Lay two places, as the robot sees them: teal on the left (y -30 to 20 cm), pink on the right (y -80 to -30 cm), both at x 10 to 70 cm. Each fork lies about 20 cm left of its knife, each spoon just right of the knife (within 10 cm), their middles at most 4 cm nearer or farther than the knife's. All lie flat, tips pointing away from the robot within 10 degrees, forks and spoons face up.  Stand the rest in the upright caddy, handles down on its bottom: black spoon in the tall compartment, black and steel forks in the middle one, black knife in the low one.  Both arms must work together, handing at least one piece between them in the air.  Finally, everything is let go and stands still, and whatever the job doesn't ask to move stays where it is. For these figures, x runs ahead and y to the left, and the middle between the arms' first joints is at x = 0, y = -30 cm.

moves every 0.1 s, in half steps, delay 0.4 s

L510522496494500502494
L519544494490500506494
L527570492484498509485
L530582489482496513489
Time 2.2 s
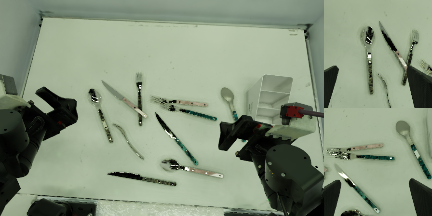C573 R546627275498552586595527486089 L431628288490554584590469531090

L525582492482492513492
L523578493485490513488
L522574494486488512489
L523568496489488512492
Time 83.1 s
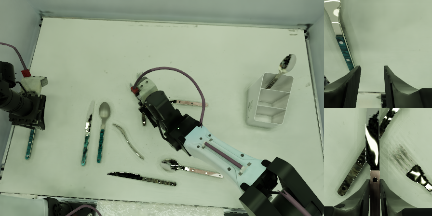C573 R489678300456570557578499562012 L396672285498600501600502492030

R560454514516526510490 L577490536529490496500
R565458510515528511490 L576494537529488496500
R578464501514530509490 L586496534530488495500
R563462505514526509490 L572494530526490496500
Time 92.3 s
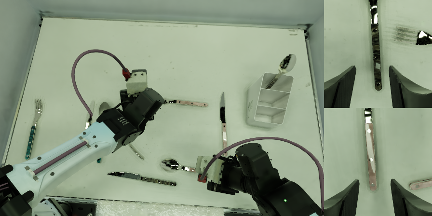C573 R538670246446583516524497597041 L479671301497575566600500504043

hold
R498500504
R498500504
R498500504
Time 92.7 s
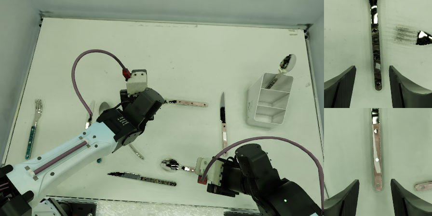C573 R537670244445583513523500597041 L479671301497575566600500504043

R501500504
R501500504
R501500504
R500516506502498499500
R499534508502496499500
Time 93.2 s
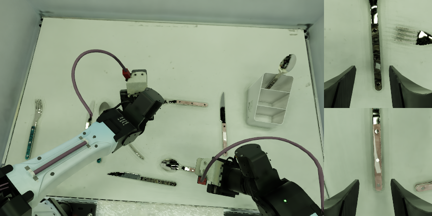C573 R537670244445583513522500597041 L479671301497575566600500504043

R499548508502496499495
R500560503502494499495
R503550497
R502542499
R501536502
R503536497
R505538493
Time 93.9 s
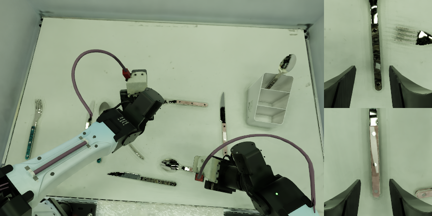C573 R537676245446583511522501598037 L479671301497575566600500504043

R505534493
R505534493
R505532493
R506532492
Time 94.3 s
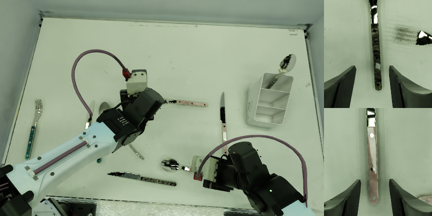C573 R536679246446583512521500598037 L479671301497575566600500504043

R505526490
R506522489
R506516489
R508516488
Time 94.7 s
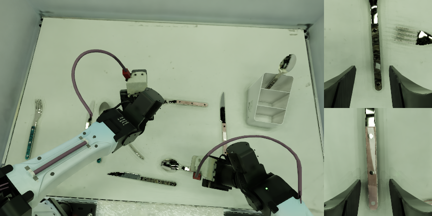C573 R536682246446583512521500598037 L479671301497575566600500504043

R508518485
R508518485
R508514488
R503506495
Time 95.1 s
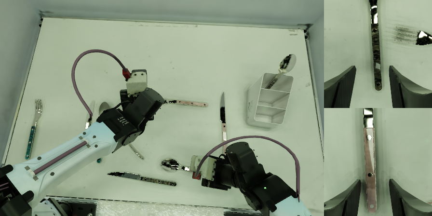C573 R536683247445583512521499598037 L479671301497575566600500504043

hold
hold
hold
hold
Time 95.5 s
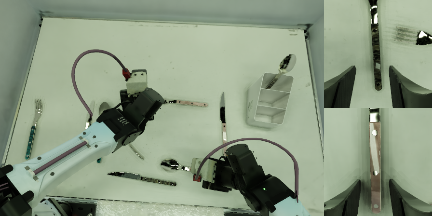C573 R537685245446584511520500598037 L479671301497575566600500504043

R499500498498500501464
R499500498498500501464
R500482500498500501477 L504516502500494500494
R499464498500500500489 L507534502500490500494
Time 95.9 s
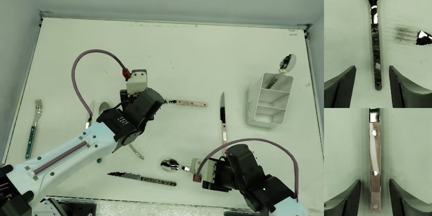C573 R537685245446583511520500598037 L479671301497575566600500504043

R499442498500500500489 L508544503500490500494
R497428503501500502489 L507540505503490500500
R498426507 L508526509507492496500
R500446500 L506512510509492495500
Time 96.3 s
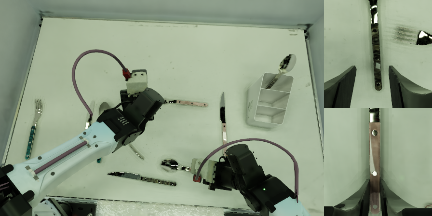C573 R537685244446583511519500598012 L479672301497576565600500505040

R502468493493500498490 L502516509507494496500
R502482493493500498490 L498524504506494498500
R500484497 L496530501506494500500
R497482503 L493534498504496502500
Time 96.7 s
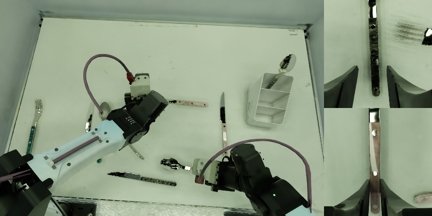C573 R536677246445582513519497598012 L480679301494577563600502507037

R495482507 L489534496
R497482508 L489532496
R497484508 L489528496
R498492504 L489528496
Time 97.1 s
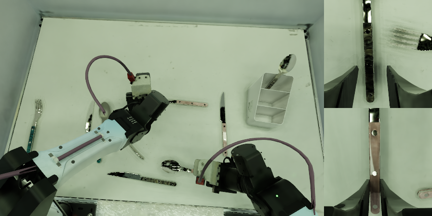C573 R537676244446583511519500598012 L481680302495576565600499508037

L489522496
L488518495
L488514495
L486514493
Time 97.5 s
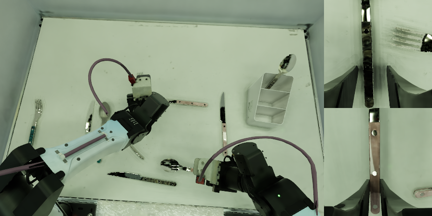C573 R537673245445583511519499598012 L482683302495576565600499508037

L486514493
L486514493
L488512495
L493506498
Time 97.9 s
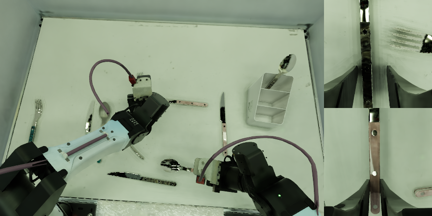C573 R537673245445583511519500598012 L482684302496576565600499508037

L493506495
L495506494
L495506494
L495506494
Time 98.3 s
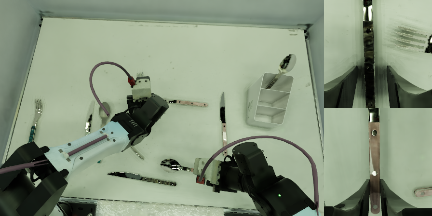C573 R537673245445583511519500598012 L481685302494575566600500509037

L495506494
L496506493
L498506491
L496506493
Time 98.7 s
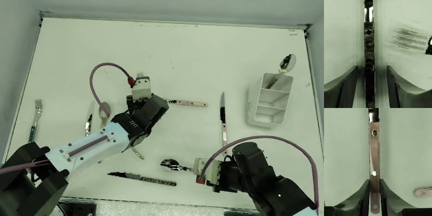C573 R537673245445583511519500598012 L481685302494574567600500509037

L496506493
L496506493496500501464
L499506493496500501464
R512498514500518500490 L498488494496500501476
R522498526500534500490 L496470493496502501489
R535500536500548500490 L496440493497502503489
R540502542502556499490 L500410494498502501489
R531502532503544497490 L508412503
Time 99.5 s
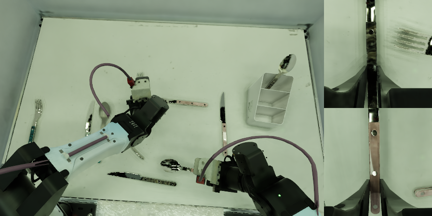C573 R537673245445583511519500598012 L481685302494574567599499510012

R532506530500546497490 L519416518506500492490
R535510531499548496490 L526428530514500488490
R546512537499558496490 L529434533515500487490
R550512541499562496490 L532434536517500485490
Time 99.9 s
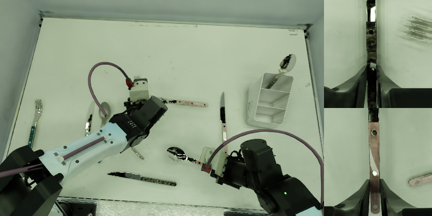C573 R541672249447582521538501593012 L477684298490578562599505510012

R550512541499564496490 L534434539518500484490
R551514540499566496490 L533438538518500484490
R550512541499566496490 L524452527516500488490
R551512543500566497490 L512474516510500494490
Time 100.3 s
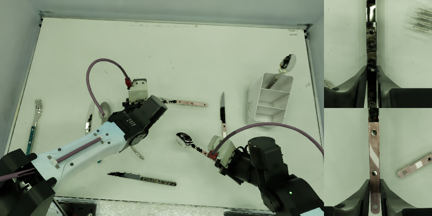C573 R544672254452582531556501583012 L476682297488580559599508509012

R552510544502566496490 L504494510
R554506549502568496490 L501504507
R552504550505568496490 L500504506
R553498554507568496490 L500504503
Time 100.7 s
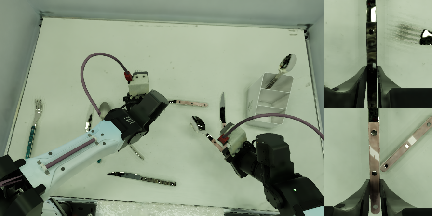C573 R550672260463583542577502564012 L480674300493576564600501509012

R550494557509568495490 L497506503
R550494557509568495490 L496506501
R546502553509568495490 L496508501
R546510550509568495490 L497508500
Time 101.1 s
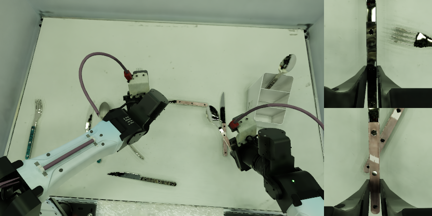C573 R556674264476585547591503540012 L481673301495575566600499509012

R541520541510552494490 L497508497
R535524536512536495490 L497508497
R528522532513524494490 L497508497
R525524523513516494490 L497508497
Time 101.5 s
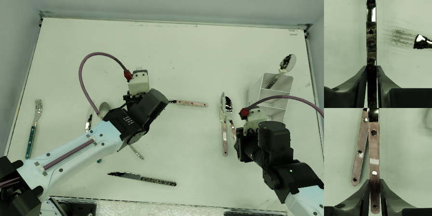C573 R561676269490586550599503515012 L480673302494575566600499510012

R523530511508514493490 L499508498
R524526503505512493490 L499504498
R520524501505510493490
R517524498505510493490
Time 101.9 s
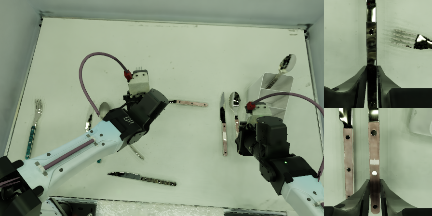C573 R563679274497585553600503501012 L480673302494575566600499510012

R516528497503510492490
R517532495502510493490
R517524495502510493490
R517518495503508492490
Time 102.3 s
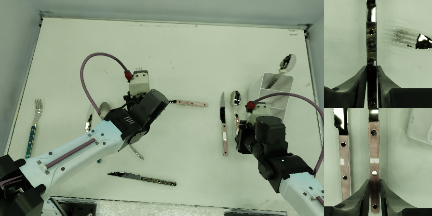C573 R564681275497584554600504499012 L480674302494575566600500510012

R516512497505508493490
R516512494503508492490
R517512493502510493490
R516512491502510493490
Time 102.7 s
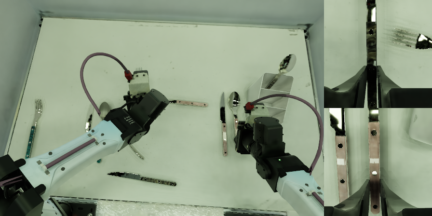C573 R564684275498584554600503499012 L480674302494575566600500510012

R515510492500508494490
R510504496502506496490
R505498503
hold
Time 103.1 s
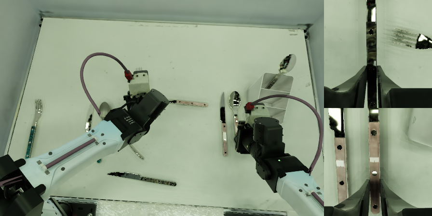C573 R565684275499584555600503498012 L480674302494575566600500510012

hold
hold
hold
hold
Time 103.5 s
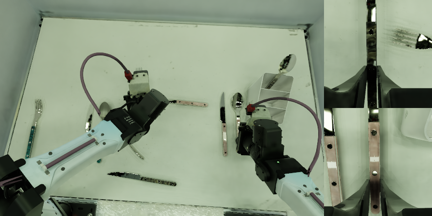C573 R566685275502583555600500495012 L480674302494575566600500510012

R499500498500498500519
R499500498500498500519
R499472498500500500517
R497446497
R487422501498498507500 L504494499497504487490
R480408510496498514500 L509488498493508471490
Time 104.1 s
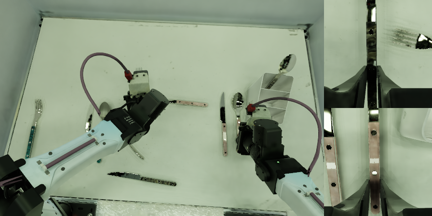C573 R566685275503583556600500495021 L480674302494575566600500510012

R479436503491498514500 L511486498493508471490
R468464497484496527500 L513478499494510460490
R461484492482494540500 L520472498496514453490
R447484504484492551505 L526474496492518446490
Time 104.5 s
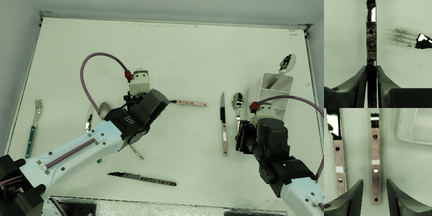C573 R566677277502580559600501495030 L481674301495576565600499509012

R437478516488492559505 L529470496492518443490
R425474524490488562506 L536466498494520439490
R422472526492488563500 L539464495494522436490
R423466530496488565500 L540462494494522436490
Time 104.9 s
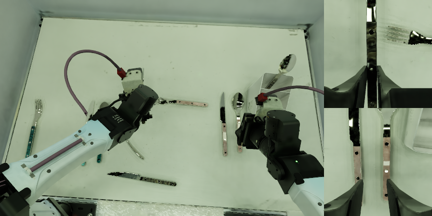C573 R563669279493581559599512495031 L481672301508578562599484507012

R423460536499490565500 L541456496494522433490
R422454542501490565500 L544452496494522433490
R423450546503490567500 L544450493496522432490
R425448548503490567506 L543446491496522432490
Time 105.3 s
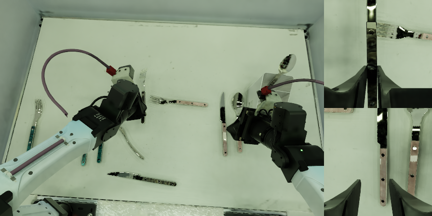C573 R555668282471579554593537496037 L482670301529577557593462503012

R426446546504490568506 L542444490496522432490
R426444546506490567507 L540442491496524432490
R429442546506490567500 L539444490496524432490
R429442544506490567500 L538450488495524430490
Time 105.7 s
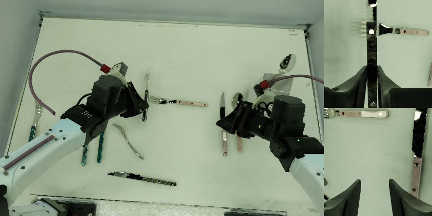C573 R546666286450569552579561496037 L484668302551570551580440501012

R428446539504488568500 L535460482492526433490
R428448534503486567500 L532462479492526433490
R425452526503484567500 L530456479494526433490
R426452522503484564506 L528452478497526433490
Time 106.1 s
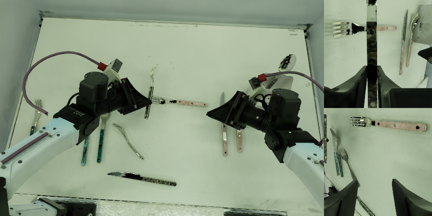C573 R537662293433552553559581496044 L487661303570554547561421499012

R429450522504484565506 L526448478497528433490
R428448524506486558505 L523448475499528435490
R426450522508488552500 L519448473500526436490
R442450516509490537500 L512452471502522451490
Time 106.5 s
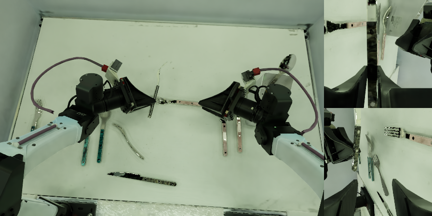C573 R529658300420530552533594497045 L491660303585536540538407503012

R449448521513492523500 L519452464505518466490
R460454524512496514500 L525450459508516479490
R461468526509498508500 L531458459509514486490
R463488522505498503500 L532468461508512491490
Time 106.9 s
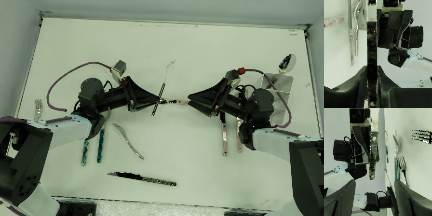C573 R519656303413510549508600494050 L495658304593513533512401506012

R471500518 L526472469508508493490
R476504518500500500496 L517474477508504493490
R479502518 L513476481508502493490
R478504517 L514476480508504493490
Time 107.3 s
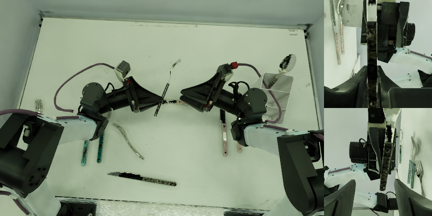C573 R513650305412500547500600500050 L498654302595504530503400506012

R476506515 L516476478509504495490
R476508515 L516476478509504495490
R482510513 L510476481509504495490
R484510512 L505476482509506495490
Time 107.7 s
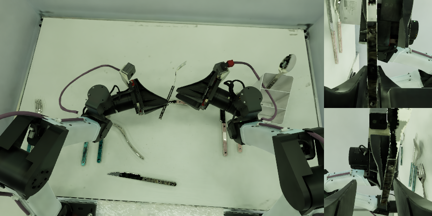C573 R510649307412499547500600501047 L502654300596504529502400507012

R485510508 L506476479509508495490
R485508508 L506476476509508495490
R484508506 L506476476509508495490
R484510506 L506476476509508495490
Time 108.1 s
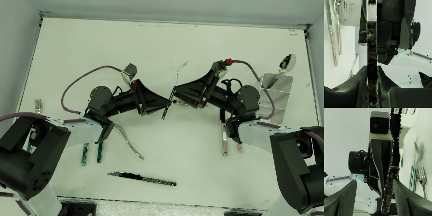C573 R509649308412499548499600501047 L503654300595504531503400507012

R486508505 L504476475509510495490
R487508501 L506476473508512493490
R490508498 L507476472508514493490
R493508498 L510478472508514493490
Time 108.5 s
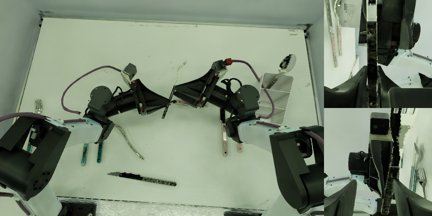C573 R509649308412499548499600501047 L503654300595505532503400507012

R493508498 L509482474506514495490
R495506497 L509486476505512496490
R497508497 L510486478505512496490
R500506497 L507492486502508499490
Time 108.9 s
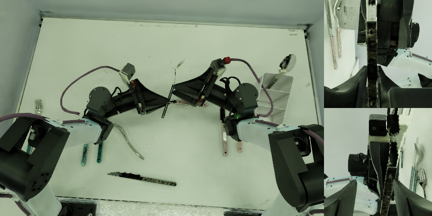C573 R508649309412499547499600501047 L503653300594504533502400505013

R514498504 L487510525497490503490
R517494507 L478522548491480505490
R515494505 L481524548491478505490
R515494505 L489524536491482505490
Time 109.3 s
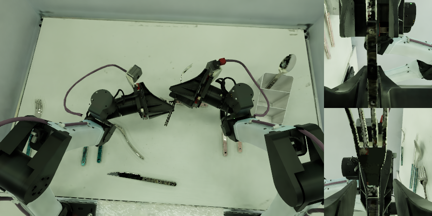C573 R505650308411501545500600498046 L507649292598498520498400500012

R511494504 L499522523491488505490
R504494499 L502522511491492505490
R499494496 L501518507493496504490
R499494496 L503514503
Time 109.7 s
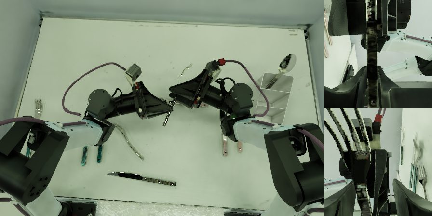C573 R505651308411501546500600498046 L505648294598498522498400499012

R499494496 L502510499
R499494496 L503508497
R499494496 L502502496
R499496496 L502498496
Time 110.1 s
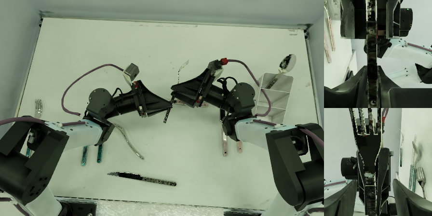C573 R506651309412501547500600498046 L504649296596500527499400502012

R499496496 L502496496
R499496496 L502496496
R497496497 L502496496
R499496498 L500496497
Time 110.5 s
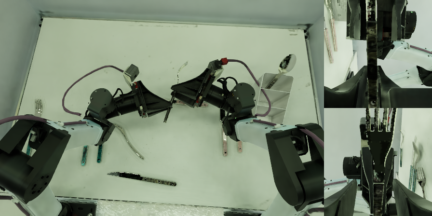C573 R506651309412500547500600499046 L504651297596501528500400504012

R499496498 L500496497
L500496497
L500496497
L502496499
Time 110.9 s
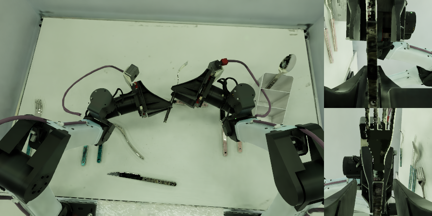C573 R506651309412500547500600499046 L504651297596501528500400504012

L500496500
L500496500
hold
R500500500500500500460 L500496500
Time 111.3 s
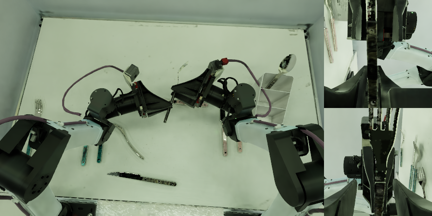C573 R506650308412500547500600500046 L504651297596501527500400504012

R500500500500500500460
R500500500500500500466 L501496502503500500519
R500496503501500502489 L501504502498500501519
R500496503501500502489 L500504503498500501518
